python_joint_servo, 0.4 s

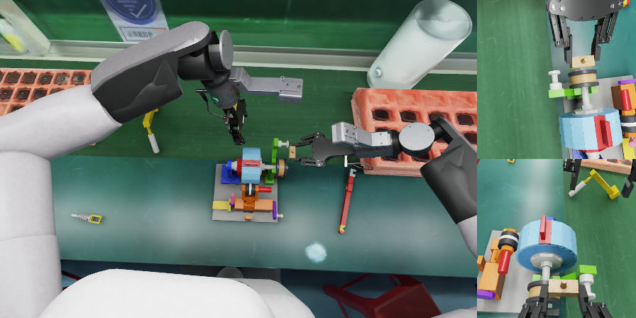R joints 48 75 -63 -95 45 -6 63, 384 -181 218, 7 83 -55, 99 0 12, 31. L joints -89 20 84 -85 -17 58 -77, 433 -32 259, 0 -24 -97, -100 9 -2, 69. Camera 142 -32 841, 33 1 -94, 4 -100 0
right.servo_j([0.838, 1.301, -1.095, -1.655, 0.784, -0.102, 1.099])
right.gripper.move(0.031)
left.servo_j([-1.550, 0.350, 1.459, -1.487, -0.288, 1.017, -1.339])
left.gripper.move(0.069)

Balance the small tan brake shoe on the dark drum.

right.servo_j([0.891, 1.308, -1.167, -1.686, 0.884, -0.056, 1.109])
right.gripper.move(0.016)
left.gripper.move(0.070)
